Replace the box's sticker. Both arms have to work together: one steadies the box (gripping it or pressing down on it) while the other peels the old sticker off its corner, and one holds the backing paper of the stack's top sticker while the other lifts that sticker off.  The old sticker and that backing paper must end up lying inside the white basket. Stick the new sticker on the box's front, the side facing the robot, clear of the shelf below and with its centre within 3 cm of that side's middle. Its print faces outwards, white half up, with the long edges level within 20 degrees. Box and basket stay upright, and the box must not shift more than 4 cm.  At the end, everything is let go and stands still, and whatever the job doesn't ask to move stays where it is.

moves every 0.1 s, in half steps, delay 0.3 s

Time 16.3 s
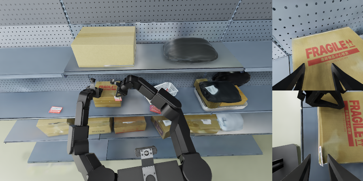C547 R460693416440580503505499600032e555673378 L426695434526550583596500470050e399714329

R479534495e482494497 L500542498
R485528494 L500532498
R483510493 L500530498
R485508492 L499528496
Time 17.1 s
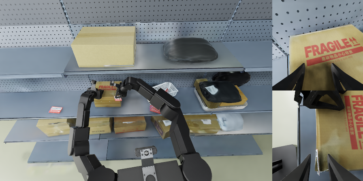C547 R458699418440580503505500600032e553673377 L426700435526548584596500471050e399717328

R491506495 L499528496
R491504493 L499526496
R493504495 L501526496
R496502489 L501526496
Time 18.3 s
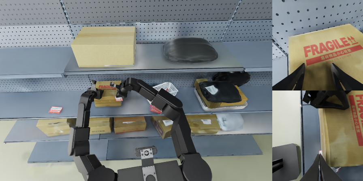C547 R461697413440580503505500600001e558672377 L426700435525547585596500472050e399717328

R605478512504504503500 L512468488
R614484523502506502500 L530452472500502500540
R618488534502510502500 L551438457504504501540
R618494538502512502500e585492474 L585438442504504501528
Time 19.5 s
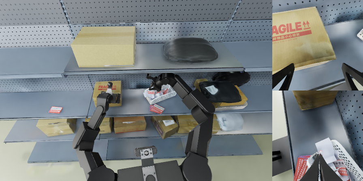C547 R524694430442581514522499597001e601670368 L459697415519570569597495478091e406709338

R626488553501520504500e514472488 L617482461484502512500
R601494539500514500500 L600486468487504508500e573398537
R572500531498514502500 L561480483495504507500e552422520
R534500513498506500500 L518474499
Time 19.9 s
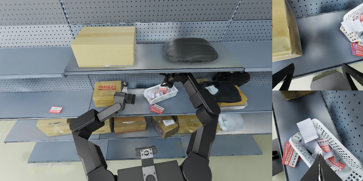C547 R547694440443580520531499595001e606669365 L483696407513581557598497481091e413681349

R511496506 L501478504
R498492500 L497480504
R494492499 L500480502
R494494499 L500480502
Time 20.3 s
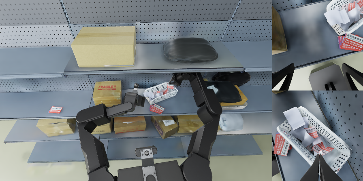C547 R560694445445580523539500592001e607667364 L495697403512586550598499478091e423669354

R494494499 L500484502
R496496499 L500490500
R498496498 L498496500
L500496500
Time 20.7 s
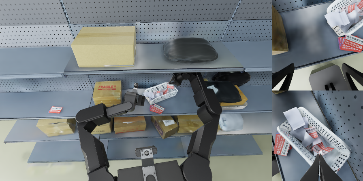C547 R560694445445580523538500592001e606666364 L495695403512585551598500478091e423669354

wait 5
R499522510
R499544520500498500500
R502574527 Le501472496
R504594527496502499500 Le499466494
R510604516492502499500 L492492503503498505500
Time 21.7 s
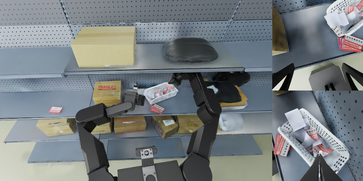C547 R559694445444579523536498593001e605667365 L495695403512585552598500478091e423667354

R510594512492506501500 L494502501
R509572505494504499500 L498506500
R506560499494502499500 L498504500e499466492
R502542498496502499530 L500504500e499466492
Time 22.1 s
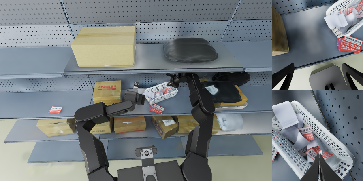C547 R558706450443579524535497594001e599670369 L495693404512585552598499479091e423663353

R503530496494502499530 L496486501505500505500
R503524496496500499521 L504494499
R500520498 L504502499
R502522498 L505502497
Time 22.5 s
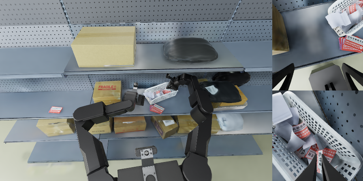C547 R559713451444579523536498593017e599673369 L495695404511585551598500479091e423661352

R504522499 L503502496
R500520498
R500512498
hold
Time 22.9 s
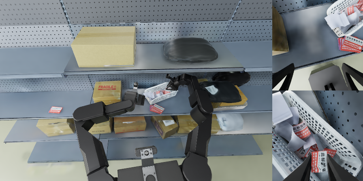C547 R559713450443579523536498593029e599673369 L495694404512585552598499479091e423661352

R502484498
R505468497
R508434489 L515508496500504500500
R515410480504502503500 L529518494500508500500e516490504
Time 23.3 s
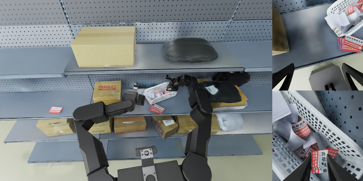C547 R560716450444580522536499593029e599674369 L495695404511585552598500479091e423660352

R527400457509504505540 L562542489500516500500e536506517
R530408438511504508540 L587550487506524503500
R527442405513502510540 L608562482502530498500
R523460390512504512522 L609582478498528500500
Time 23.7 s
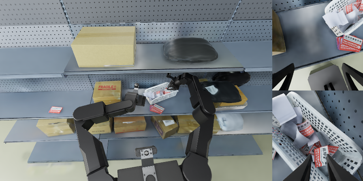C547 R561708448444580521539503592036e604673366 L498697403513585551597499477091e425660353

R520484370512502512510 L597576491498522500500
R519506365510504514500 L587568503498518500500
R513514362514504514500 L565562522496508501500
R511510364518504517500 L554564529493504503500
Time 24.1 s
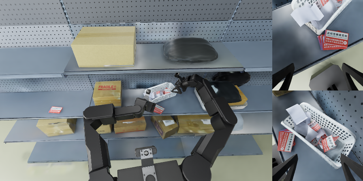C547 R569697433440573533548500588082e626672348 L517708399524583550591500458091e435667358

R508516366513502518500 L545554539495500503500
R509518374513504518500 L536552542493496503500
R502514405510502512500 L523540536493494503500
R499514427503500505500 L514530528495494503500
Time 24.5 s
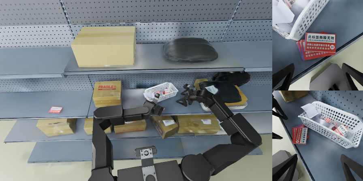C547 R574699410433559545555500583083e644675323 L531719401527585546586500449091e446674362

R492506462 L508518515
R492510475 L505514507e508520501
R496504487 L499512504e500520500
R497504490 L504510503
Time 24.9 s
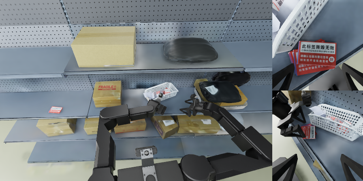C547 R577701395430549552559499581083e649672305 L537724407525586544586500449091e454677363

R497504490 L504504503
R497504490 L503502505
R501502492 L504504503
R503500496 L502504500
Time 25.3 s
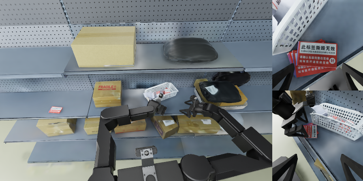C547 R576701394430550551558499581083e650672304 L537725407525586544586501450091e454678363

hold
hold
hold
hold
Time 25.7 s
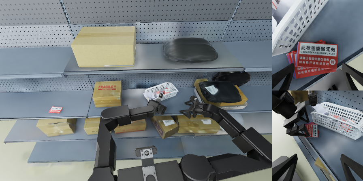C547 R576702393430550551558499581083e650671304 L537726407525587544587500450091e455679363

hold
L503504505
L505508509500502498500
L503510508
L499512508
L499510508
L501508506
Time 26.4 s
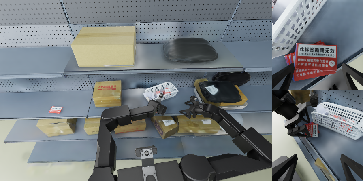C547 R576702393430550551558499581083e650671304 L538727408526587543586500449091e455680363

L502508502
L500508502
L498506502
L498506500
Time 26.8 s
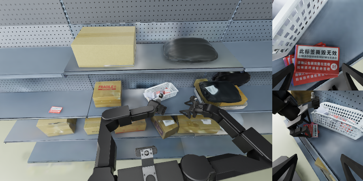C547 R576702393430550551558499581083e650671304 L538729409526586543586499450091e455681363

L498504502
hold
hold
hold
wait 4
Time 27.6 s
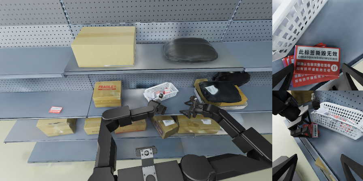C547 R576702393430550551558499581083e650671304 L538729409526586543586499450091e455682363

L498500500500500500495
L498500500500500500495
L498500500500500500494
L498500498500500500494
L498500498500500500494
L500500498500500500494
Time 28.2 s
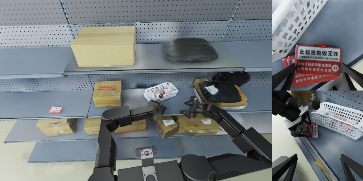C547 R576702393430550551558499581083e650671304 L538730409526586543586499450086e455682363

L500500498500500500495
L500500498500500500495
L500500500500500500507
hold
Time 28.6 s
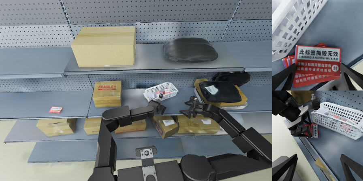C547 R576702393430550551558499581083e650671304 L538730409526586543586499450084e455682363

R486504498503496507500 L498494498
R474510496506492511500 L499490496
R451528493508484517500 L490474488500498500500
R427536489510478526500 L480458483500494500500
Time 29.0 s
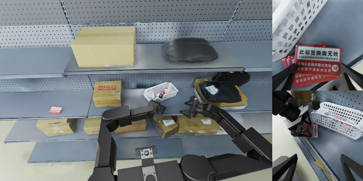C547 R576701393429549551558499581083e650672304 L538730409526586543586499450084e455682363

R410544491512476528500 L469440477502488498500
R406546490514476530500 L463426474504484499500
R412540495512478528500 L462422468504484499500
R417536502508482525500 L463424466504484499500
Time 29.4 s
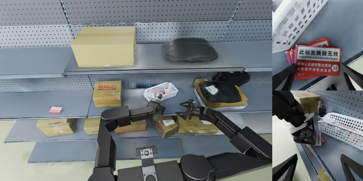C547 R567705393418531548550498587083e649674309 L535728407522587543589500455084e454680363

R429526514509490524500 L474438474504490499500
R444526524505496521500 L483452481502494498500
R462522523502500512500 L492472489
R475516521503502507500e484534524 L499478496
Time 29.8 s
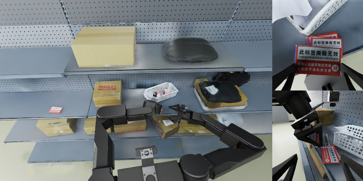C547 R549710391407508537537498593083e645681322 L526717402515587547595501469084e450673362

R490508513e493522509 L500482498
R498500514 L500482498
R502492514 L500482498
R502494514 L500482498
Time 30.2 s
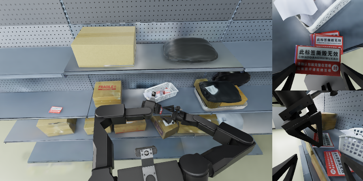C547 R541715393406500535535499594083e641687329 L524714400514587548596501471084e448670362

R502494512 L500486500
R502494512 L500492500
R499496510
R497496504
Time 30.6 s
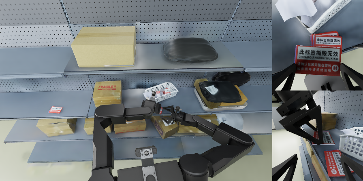C547 R541715393406500535535500594083e641688329 L524713400514587548596500471084e448669362

hold
hold
hold
hold
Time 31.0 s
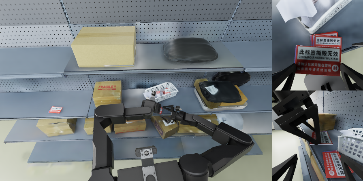C547 R541714394407499536536499593083e641688330 L524712400515587548596500471084e448669361

R493500507
R484500514
R469500518
R463498519
R461494518502498500495
R463490519504498501495
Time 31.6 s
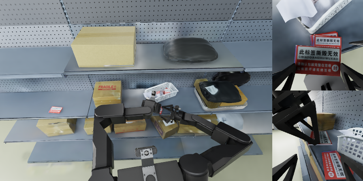C547 R540715396407500537537499593083e640690331 L524712400515587548596500471084e448668361

R472488514504500501494
R480490509502500500494
R491490505502500500494
R495488503502500502494
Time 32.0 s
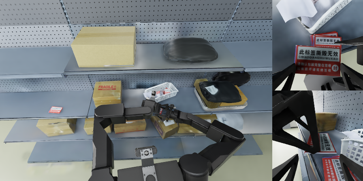C547 R532716399407500536536499593078e636693337 L524712400515587548596500471084e448668361

R498490502
R498490502
R498490502
R498490502
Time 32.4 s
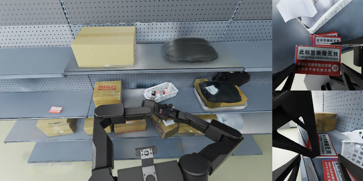C547 R531716399407500536536499593070e635694338 L524712400515587548596500471084e448668361

R498492502
R498494502
hold
hold
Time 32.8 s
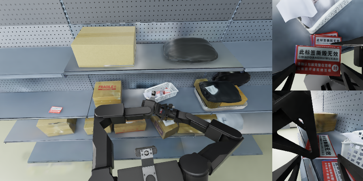C547 R531716400407499536536498593069e635693338 L524712400515587548596500471084e448668361

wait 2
R500500500500500500495
R500500500500500500495
R500500500500500500494
R500500500500500500494
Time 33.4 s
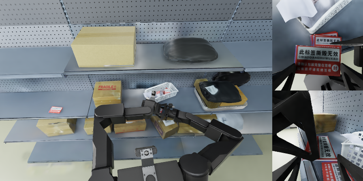C547 R531715400407499536536498593068e635693338 L524712400515587548596500471084e448668361

R500500500500500498494
R500500500500500500494
R500500498500498500494
R500502498500500500494
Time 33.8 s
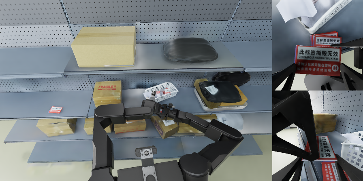C547 R531715400407499536536498593059e635693338 L524712400515587548596500471084e448668361

R500502500500500500494
R498502498500498500495
R500502498500500500495
R500500500500500500507
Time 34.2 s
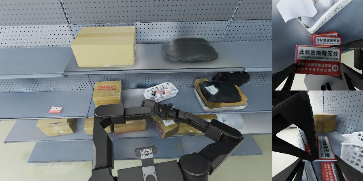C547 R531715400407499536536498593054e635693338 L524712400515587548596500471084e448668361

hold
L500494500
L500486500
L500478500
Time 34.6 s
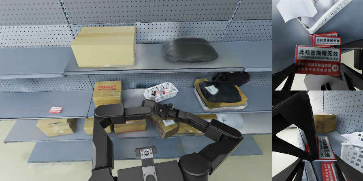C547 R531715400407499536536498593053e635693338 L524712400515587548596500471084e448668361

L502470500
L502472502
L502480502
L500490502
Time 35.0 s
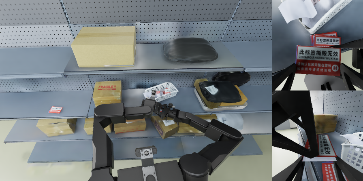C547 R531715400407498536536498593053e635693338 L524709399515587548596500471084e448667361

Le500486498
Le500488498
L497496508
L497504506
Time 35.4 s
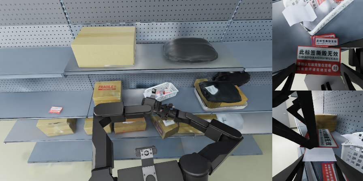C547 R531715400407498536536498593053e635693338 L524706399515587547596499470084e448664361

L497506506
L497504504
L497502504
hold
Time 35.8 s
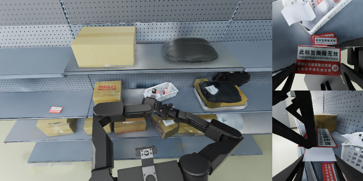C547 R531715400407498536536498593053e635693338 L524706399515587547595499470084e448662360

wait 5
R511500496 L492498501506500499500
R519500493 L484496500511500496500
R541482496497500491500 L467496491517502494500
R560466503494500485500 L460498486524504491500
R569434526495502479500 L455502479522504491500
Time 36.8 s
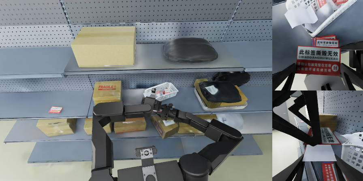C547 R531715399406498535535498594053e635693338 L523705401515585551596500472084e446663360

R566420546494502473500 L455506477517506492500
R558418571495504467500 L457506479515506494500
R555426591491504462500 L452506483513502494500
R544442610489504462500 L452510485511502496500
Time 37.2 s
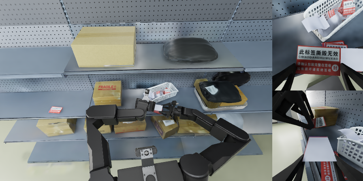C547 R540711399406515531531501595053e638686334 L513703402518574565596500473084e436667358

R531462622490504460500 L452512483508504497500
R530478624486504458500e424468592 L452510485508502497500
R534476626486506458500e407462594 L451512487509502495500
R527480617490510470500 L454512485509502495500e446544472
